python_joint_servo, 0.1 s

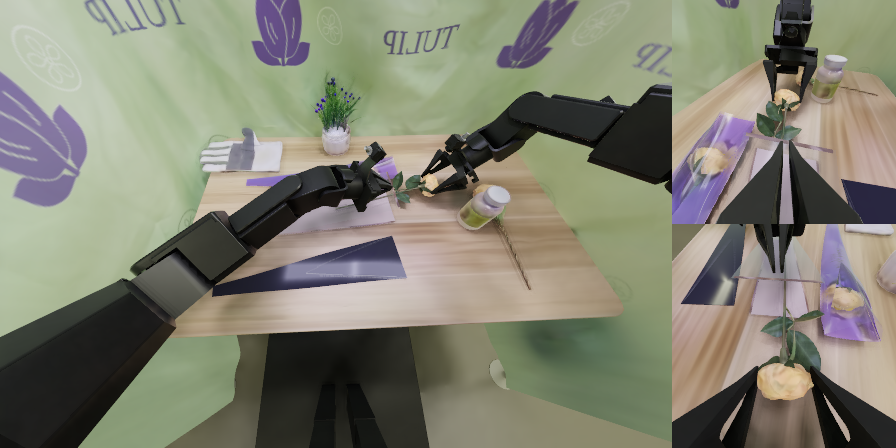R joints -73 45 92 -63 -16 71 -25, 562 -243 56, -15 69 -71, 98 20 0, 56. L joints 34 -15 -55 90 41 -19 -31, 527 -114 85, 27 -89 -36, -95 -30 3, 6. Torso joints 100. Base. Camera 218 19 465, 48 -2 -88, -2 -100 1
right.servo_j([-1.268, 0.787, 1.603, -1.093, -0.280, 1.236, -0.440])
right.gripper.move(0.056)
left.servo_j([0.598, -0.270, -0.956, 1.571, 0.723, -0.340, -0.536])
left.gripper.move(0.006)
torso.move(0.100)
base.move(0.000, 0.000, 0.000)

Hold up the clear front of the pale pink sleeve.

right.servo_j([-1.240, 0.768, 1.594, -1.117, -0.358, 1.214, -0.359])
right.gripper.move(0.050)
left.gripper.move(0.001)
base.move(0.000, 0.000, 0.001)
